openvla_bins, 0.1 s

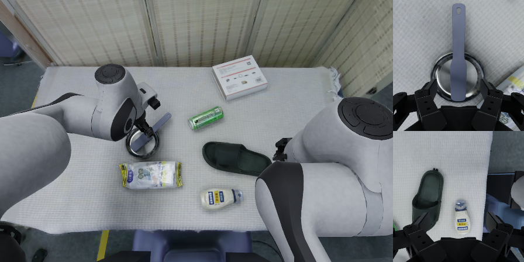R 216 116 571, 1 41 91, 2 91 -41, 85. L -200 -10 811, -1 37 93, 72 65 -26, 65. Camera 869, 1 -37 -93

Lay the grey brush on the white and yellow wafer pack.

128 128 128 128 128 128 255 128 130 132 128 128 128 195
